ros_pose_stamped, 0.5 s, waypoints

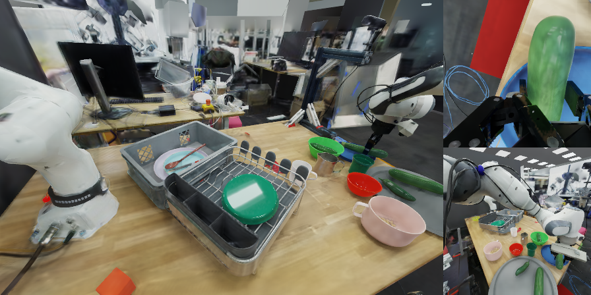R 680 -338 35, 2 0 -100, -39 92 0, 46. Camera 193 573 520, 80 -25 -55, -28 -96 2
pose: {position: {x: 0.6802, y: -0.3380, z: 0.0350}, orientation: {x: -0.197, y: 0.980, z: 0.000, w: 0.011}}
gripper: {position: 0.0463}

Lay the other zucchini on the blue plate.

pose: {position: {x: 0.6734, y: -0.3383, z: 0.0764}, orientation: {x: -0.202, y: 0.979, z: 0.002, w: 0.011}}
gripper: {position: 0.0467}
